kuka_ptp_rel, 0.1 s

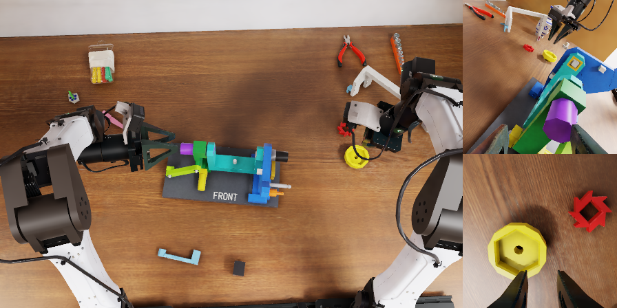R joints -13 115 87 -61 -11 -85, 380 -307 75, 6 19 -98, 94 -33 0, 22. L joints 9 122 76 -61 81 79, 369 147 127, 12 -98 -14, -85 -18 49, 45. Camera 33 35 906, 36 -2 -93, -4 -100 1

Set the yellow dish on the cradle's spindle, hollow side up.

R: PTP_REL {A1 0.06, A2 -0.03, A3 0.07, A4 -0.09, A5 0.10, A6 0.04}
R: GRIP(21.6)
L: GRIP(44.5)
